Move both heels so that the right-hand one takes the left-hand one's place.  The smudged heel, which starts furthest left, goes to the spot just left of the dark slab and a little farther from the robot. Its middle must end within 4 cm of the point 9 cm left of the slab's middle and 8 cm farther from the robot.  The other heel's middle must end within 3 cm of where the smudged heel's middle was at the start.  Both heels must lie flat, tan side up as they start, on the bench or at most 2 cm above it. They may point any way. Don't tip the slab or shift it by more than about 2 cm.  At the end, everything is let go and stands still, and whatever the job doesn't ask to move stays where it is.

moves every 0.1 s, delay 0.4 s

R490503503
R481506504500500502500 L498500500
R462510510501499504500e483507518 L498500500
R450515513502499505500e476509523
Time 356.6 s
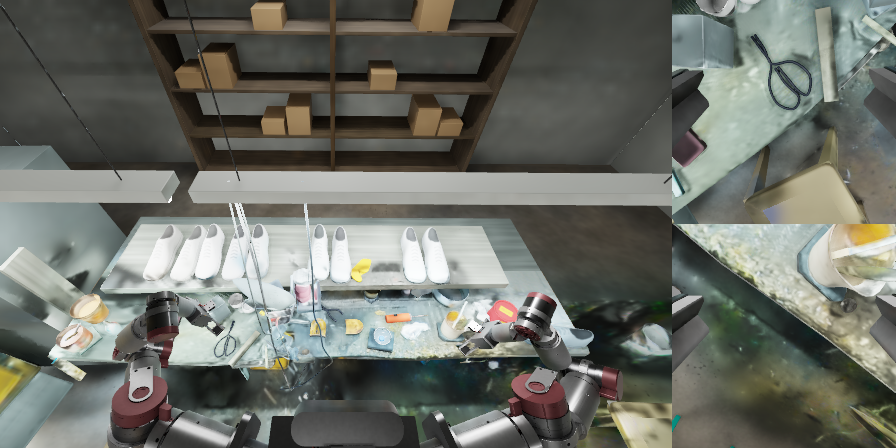C547 R620761348498595531577482561082e667718309 L392751360502596527575517436082e351713323

R442515517503498506500
R438517516503499508500
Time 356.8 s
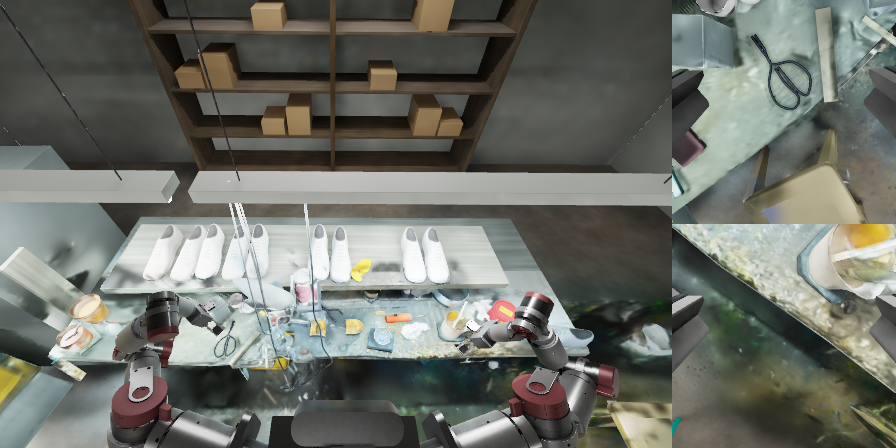C547 R618761349498595531577482561082e665719311 L392751360502596527575517436082e351713323

R437518515503499509500
R437519515503499509500
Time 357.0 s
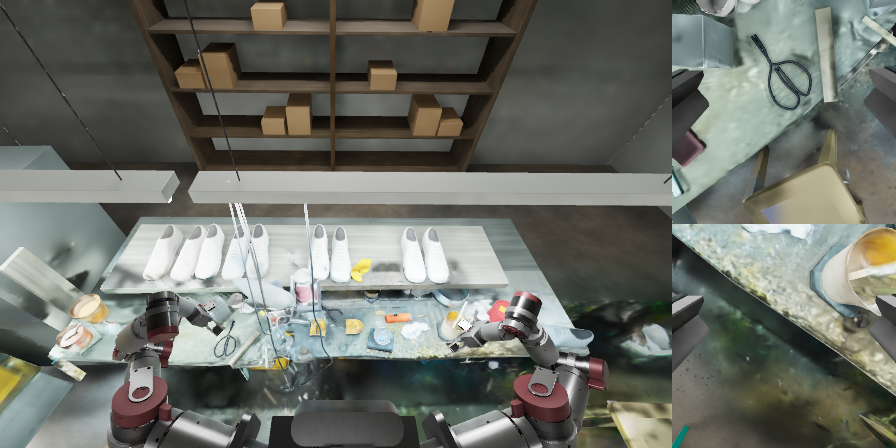C547 R610764351495595532578483560082e661720315 L392751360502596527575517436082e351713323

R438519514504499509500
R438519514504499510500
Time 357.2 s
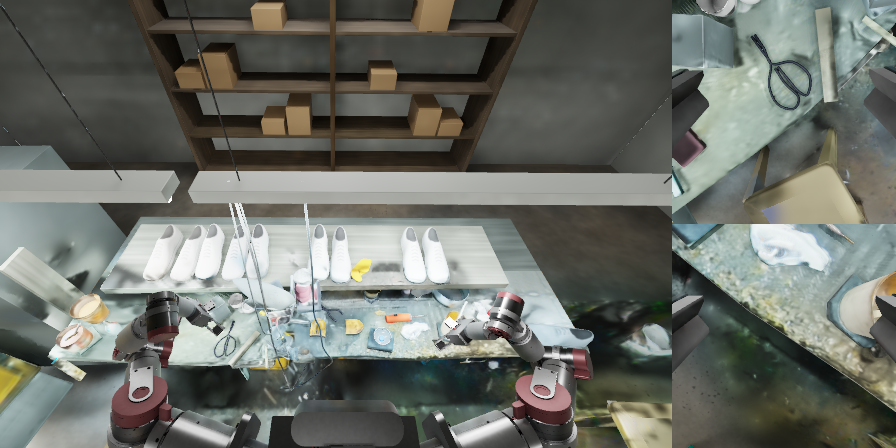C547 R599767355491593535579485560082e655724319 L392751360502596527575517436082e351713323

R438519514503499510500
R438519514503500510500
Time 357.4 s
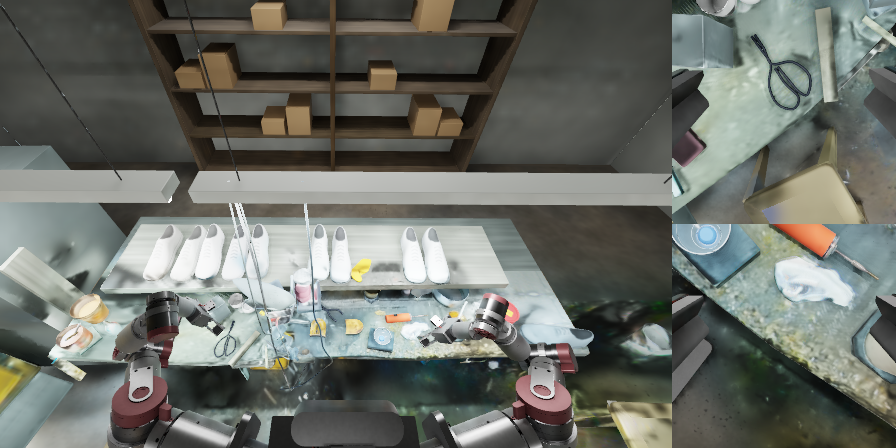C547 R586770360485591538580488559082e649728321 L392751360502596527575517436082e351713323

R438519513504500510500
R438520513504499509500
